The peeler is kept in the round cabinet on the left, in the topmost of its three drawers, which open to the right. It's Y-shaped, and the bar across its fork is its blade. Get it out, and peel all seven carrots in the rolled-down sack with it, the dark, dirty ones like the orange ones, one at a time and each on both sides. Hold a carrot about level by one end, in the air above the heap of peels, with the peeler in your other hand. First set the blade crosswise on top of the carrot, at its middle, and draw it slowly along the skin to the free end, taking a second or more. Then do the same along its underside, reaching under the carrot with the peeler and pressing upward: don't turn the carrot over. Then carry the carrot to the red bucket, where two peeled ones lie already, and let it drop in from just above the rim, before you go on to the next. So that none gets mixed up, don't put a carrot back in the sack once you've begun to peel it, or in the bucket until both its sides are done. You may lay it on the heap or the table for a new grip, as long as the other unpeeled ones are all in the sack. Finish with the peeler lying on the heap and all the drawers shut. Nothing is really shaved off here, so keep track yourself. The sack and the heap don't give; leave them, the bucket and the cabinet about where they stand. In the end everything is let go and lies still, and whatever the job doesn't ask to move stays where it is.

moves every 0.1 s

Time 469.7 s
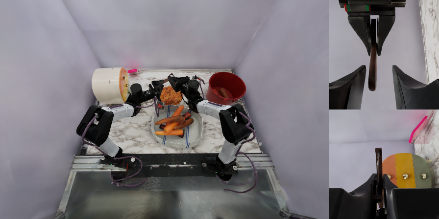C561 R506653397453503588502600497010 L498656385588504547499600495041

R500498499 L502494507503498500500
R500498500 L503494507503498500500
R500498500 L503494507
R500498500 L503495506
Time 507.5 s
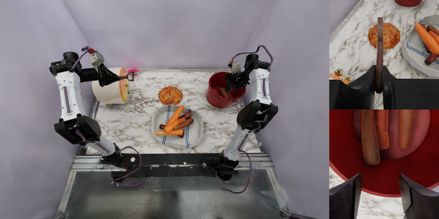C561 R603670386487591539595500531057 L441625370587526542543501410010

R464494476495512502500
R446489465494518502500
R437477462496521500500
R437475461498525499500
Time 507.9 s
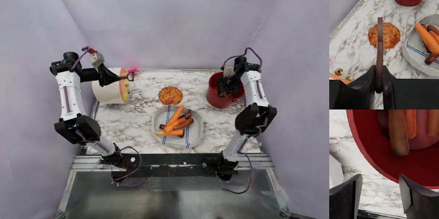C561 R587669377489594533598504521057 L441626370587527542543501410010

R441480460497528499500
R444492459495530500505
R445501458493531500505
R445506456492531500500
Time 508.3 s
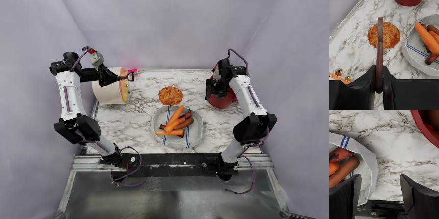C561 R568666367493595532600506504061 L441626370587527542543501410010

R445506456493531499500
R446506455493531499500
R448506454493532499500
R449506453493532498500
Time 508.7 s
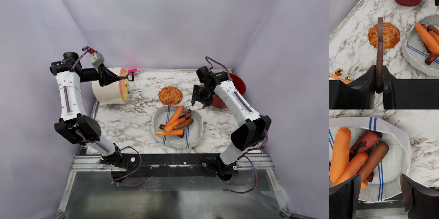C561 R545668354498597525598508479061 L441626370587527542543501410010

R450507453492533498500
R451507454492533497500
R452510455492533497500
R452512457491534496500
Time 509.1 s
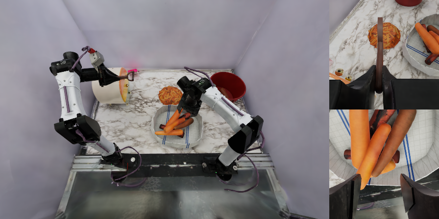C561 R525670340500598518590508457061 L441626370587527542543501410010

R450513460491534495500
R452512464491535495500
R456511465492535496500
R470509472493530496500
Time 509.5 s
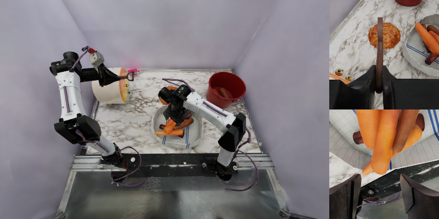C561 R507673329503599511576504435061 L441626370587527542543501410010

R482506478494524495500
R495503487495517495500
R504502492497511494500
R509503493497507494500
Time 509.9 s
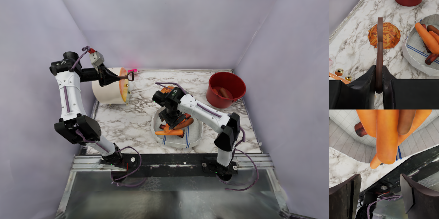C561 R502674327503600508565504424061 L441626370587527542543501410010

R510503493498504494500
R509503493498502494500
R510503493498501494500
R509503494498500494500
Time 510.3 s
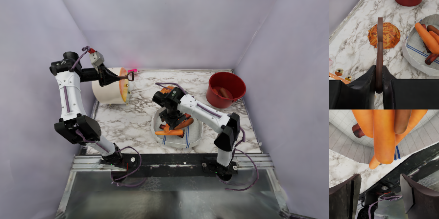C561 R502674326505600507563502422061 L441626370587527542543501410010

R507502496499500495500
R505502498499500496500
R503502501
R501500502
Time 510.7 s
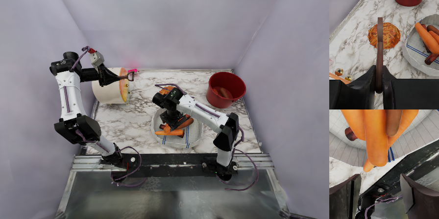C561 R504675324510599504563497422061 L441626370587527542543501410010

R500499503
R499498503
R499499502
hold
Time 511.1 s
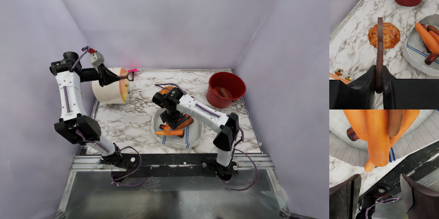C561 R504674325509599505563498422061 L441626370587527542543501410010

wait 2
R499514501
R499527501501499500500
R499538501
R497541502
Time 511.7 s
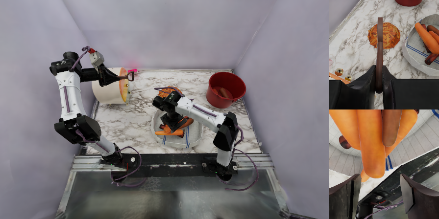C561 R506682324513599503563494422061 L441626370587527542543501410010

R494533505503499503500
R493529506504499503500
R494519505503499503500
R495512503503499503500
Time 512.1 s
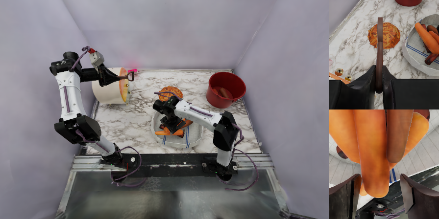C561 R505690324512599504563496422061 L441626370587527542543501410010

R496506502
R499505500
R500503499
R501503499
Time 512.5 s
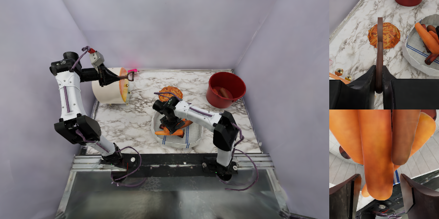C561 R504691325511599506563498422061 L441626370587527542543501410010

R501502499
hold
R499498500
R500497500
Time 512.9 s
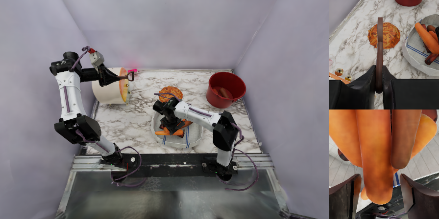C561 R504692325511599506563498422061 L441626370587527542543501410010

R500497499
R500496499
R500496499
R500496500
R500497500
R500498500
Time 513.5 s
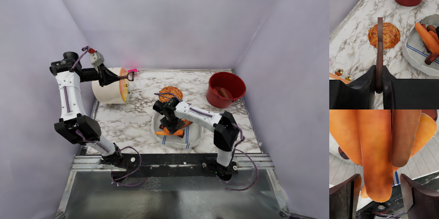C561 R504691325510599506563499423061 L441626370587527542543501410010

hold
hold
hold
R500500500499500500460
R500500500500500500460
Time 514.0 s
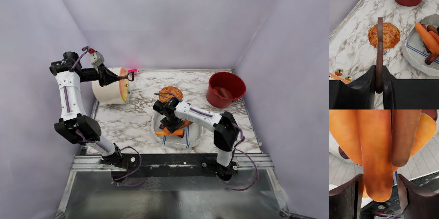C561 R504691325510599506563499423044 L441626370587527542543501410010

R499500501500500500460
R500500500500500500464
R500500500500500500464
R500500500499500500464
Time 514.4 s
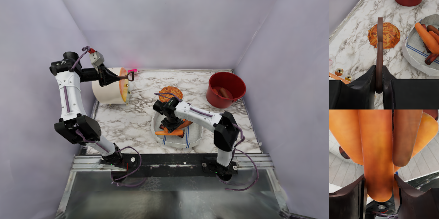C561 R504691325510599507563499423037 L441626370587527542543501410010

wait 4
R501491501503500499490
R503482501506500498490
R506467505511497495490
R509455509515493492490
R512453517516484488490
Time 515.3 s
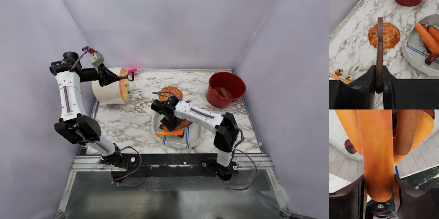C561 R503686326512599512566501425037 L441626370587527542543501410010

R517458524515477484490
R521469531512469478490
R522481535509465472490
R522491538507461467490
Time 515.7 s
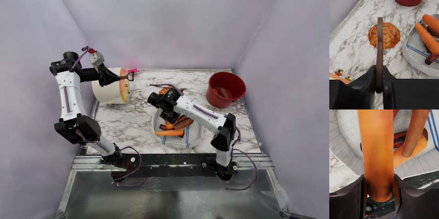C561 R505672333518594530585500447037 L441626370587527542543501410010

R522495540507460466490
R523491540508458466490
R522486543510458467490
R520483546511458468490
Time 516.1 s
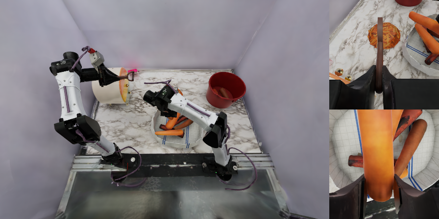C561 R508670341527586544596478484037 L441626370587527542543501410010

R518483549511459468490
R514483552510461469490
R512483554508463469490
R512483554506465469490
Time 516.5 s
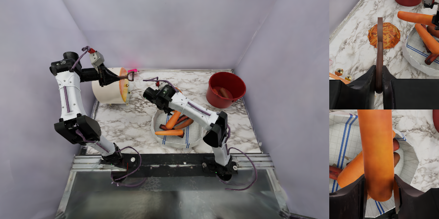C561 R512667350527578556589457517037 L441626370587527542543501410010

R510483554504467470490
R508483556506467473490
R506481557509467477490
R506481559516465483490
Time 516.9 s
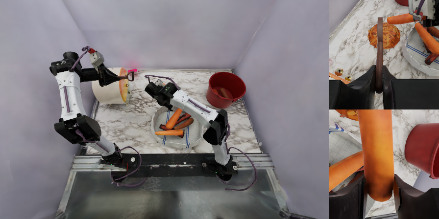C561 R516666363526572564560436548037 L441626370587527542543501410010

R507476558521464489490
R504464561528462498490 L507501502505501504491
R496452566533461506490 L515502505510502507491
R489450569536459510490 L529503509520505515491
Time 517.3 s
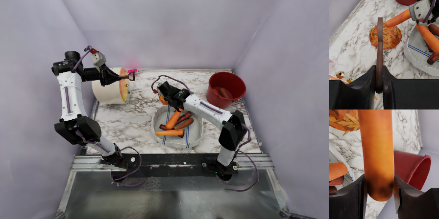C561 R523667374508564577533426558037 L444626371587528540541506409010

R486453569536456510490 L539503512528506520491
R486454568536454510490 L542501517535506524491
R485450567537453510490 L540501523539504525491
R483442563539452511490 L537502529540502525491
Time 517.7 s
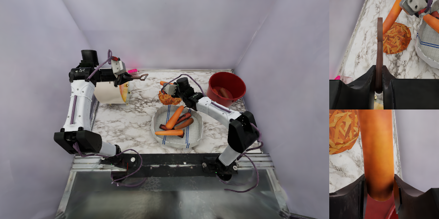C561 R527669391476552582514419556037 L460627372586534538524538411010

R480435557540451512490 L536503533541502526491
R479436553540451511490 L535502534542502526491
R480445549539450509490 L535500533544502526491
R480455544536452507490 L534500532545502526491
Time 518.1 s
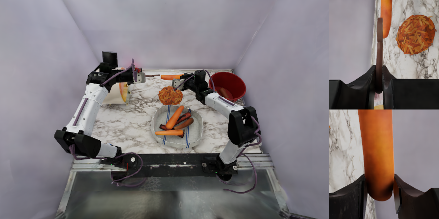C561 R528663407442532575503409541037 L475630377581541542503568427010

R481452539535453507490 L535498532545502526491
R481447526533461507490 L532495532544502525491
R481444514530468506490 L531495532543501523491
R483451502524477505490 L522499530534500519491
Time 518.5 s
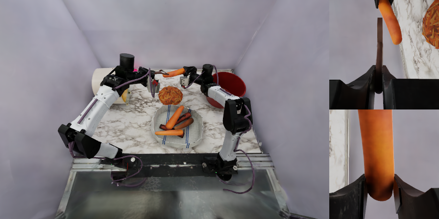C561 R528660418423519560498404527037 L486630381576542549482587453010

R484460497519484504490 L514502526527498515491
R489469497515489504490 L504498522519497509491
R492475499513493503490 L500496516514496505491
R495477501512495503490 L499496512510497502491
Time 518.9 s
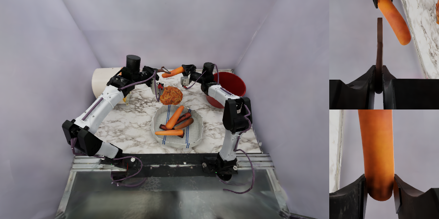C561 R525656417416514553497402520037 L490631385572542555471591469010

R496478502511496503490 L500498509507497501491
R497478502511497503490 L500500508506497501491
R498480502509498503490 L500501508505497501491
R499483502508499502490 L500500506504498500491
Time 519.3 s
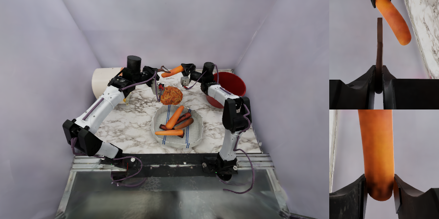C561 R524652417414509550498401514037 L489631387570541558470591472010

R500487502505500502490 L500498505503499500491
R501493502 L500497504
L500498502
R501503501
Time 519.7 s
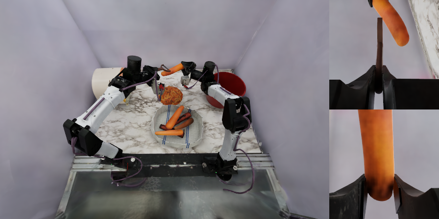C561 R523649417413505550500400509037 L490630388570540559470592474010

R501504501
R501504501
R501504501
R501503501
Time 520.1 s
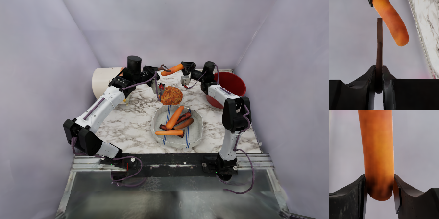C561 R523649417413505550500401510037 L490631388570540559470592474010

R501503500
R501503500
R501503500
R501503500
R501503500
R500503500
R500503500
R500503500
R501502500
R501502500
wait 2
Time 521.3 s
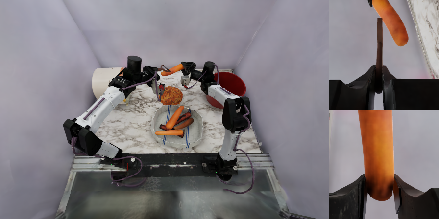C561 R523650417413506550500401511037 L489631388570540559470591473010

hold
L501498500
L517501510
L533503521
L539510526
L536514525
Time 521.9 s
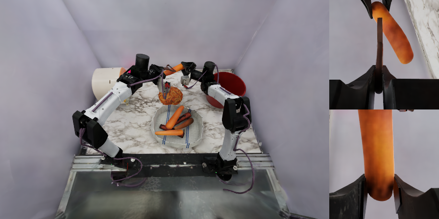C561 R524650418414506551500401512037 L499635393571542556467591473010

L517515516502496498491
R498497498 L506515509502496498491
R496495497502498500490 L500519505502496498491
R495495496502498500490 L498526503501496499491
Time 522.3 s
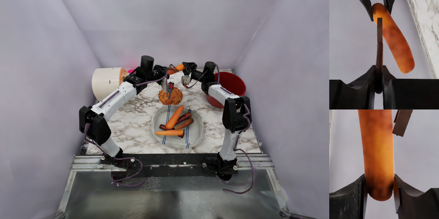C561 R525652419415508553499401513037 L502637396572539557469592477010

R495494496502498500490 L494525500499496500491
R495493496503497500490 L491524496497496501491
R495491496504497500490 L485520491496496501491
R495491496504497500490 L480520489495496502491
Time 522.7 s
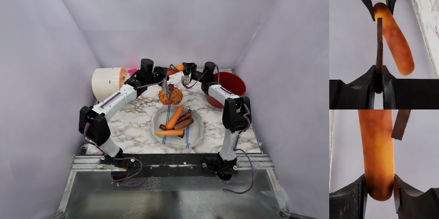C561 R525652418415508552499401514037 L502639396573535559471594480009

R495491497504498501490 L476519487494496502491
R498491499503500501490 L477519485494497503491
R502492502503502500490 L475519486494497503491
R506495504502503500490 L473521486493497503491
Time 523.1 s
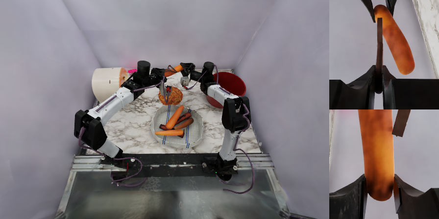C561 R522651416412506547499401512037 L499638392573534559472594481009

R508496505501504500490 L473521486493497503491
R508498504500504500490 L472521486493497504491
R508498504500504500490 L472521486492497504491
R507499504499503500490 L472521486492497504491
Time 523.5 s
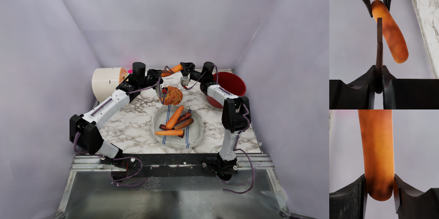C561 R522650417413505548499400510037 L494637390573534560472594481010

R506500503 L472520486493498504491
R505501502 L472519486493498504491
R504500501 L472516485493498503491
R502500500 L473512485493498503491
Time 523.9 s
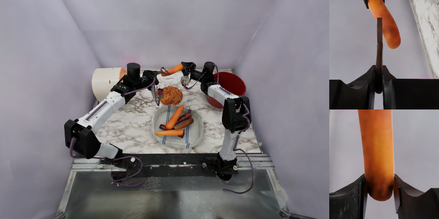C561 R524650418414506550499400510037 L488637387572535560472594479010

L472510482494498503491
R497500498 L470509480495499503491
R496500497 L468511476498499499491
R496499497 L467512473501499496491
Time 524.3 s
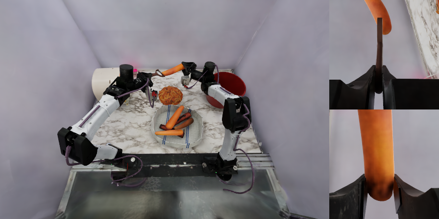C561 R524650418414506551500401511037 L480638382571537560472593475010

R496500497499499501490 L474522475508500488491
R496501497498499503490 L482524480515501482491
R497502498497499504490 L492530491520501476491
R498502498497499504490 L499526499523500473491
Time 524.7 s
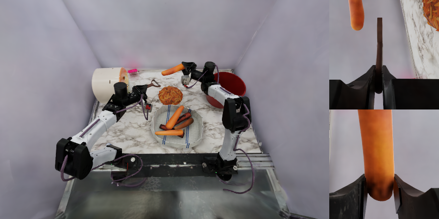C561 R524650418414505551502401513037 L474654375575526561482596480010

R498503498498499505490 L513510511525500473491
R498505498498499505490 L523499518526499474491
R498505498499499504490 L537492525524499477491
R498509498 L547490528521498480491
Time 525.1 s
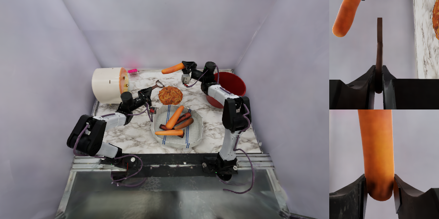C561 R524649418414502551506401514037 L482665382579507561497600492010

R497510498 L550485531519497482491
R497511498 L546470536519494482491
R497512498 L533461534518493482491
R498511499 L524469527514493485491
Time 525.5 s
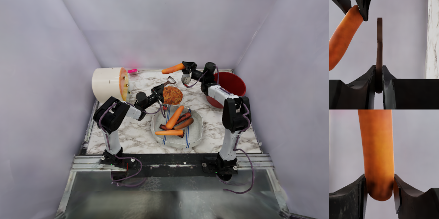C561 R524649418414502551507401515037 L500667392580492560507600505010

R499509500 L509479515508494489491
R499507501 L500482508505494492491
R499507501 L495484503503495493491
R499508501 L494485502503496494491
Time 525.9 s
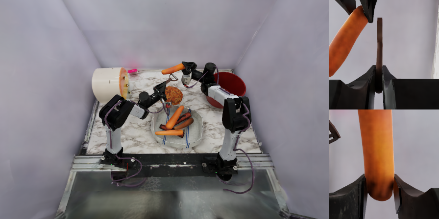C561 R524649417414501550507401514037 L502665394578486561510599509010

R500508501 L495486501502496495491
R500507502 L495487501502496495491
R500507502 L496490501501497496491
R500506502 L497491500501498497491
